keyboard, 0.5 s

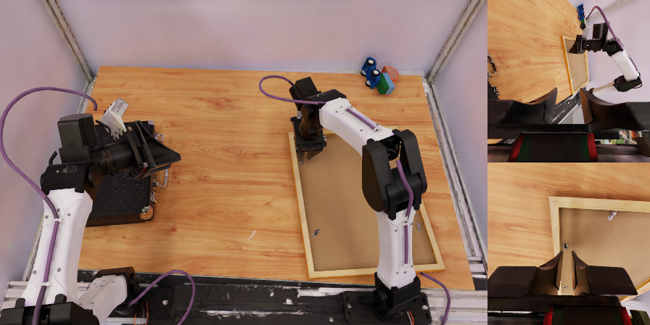R 157 902 569, -4 96 26, 100 2 9, 20. L -175 697 430, 70 43 57, 61 -78 -15, 51. Camera 950, -1 86 52, 100 2 0

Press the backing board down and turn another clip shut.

R> d1 f11 s3 k1 l1
